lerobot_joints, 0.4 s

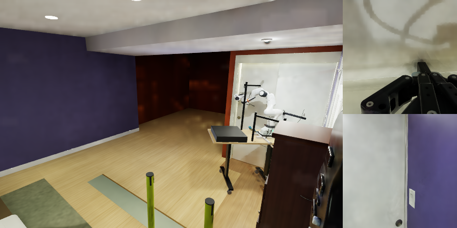R joints 92 29 36 -91 -112 115 26, 784 263 476, 91 -39 -13, -11 6 -99, 0. Camera -2634 1396 1067, 96 5 -26, 5 -100 0
{"j1.pos": 92.4, "j2.pos": 29.4, "j3.pos": 35.6, "j4.pos": -91.4, "j5.pos": -112.1, "j6.pos": 115.0, "j7.pos": 25.5, "grip.pos": 0}

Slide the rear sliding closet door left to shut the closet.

{"j1.pos": 92.1, "j2.pos": 32.1, "j3.pos": 34.8, "j4.pos": -87.2, "j5.pos": -111.4, "j6.pos": 114.8, "j7.pos": 23.0, "grip.pos": 0}
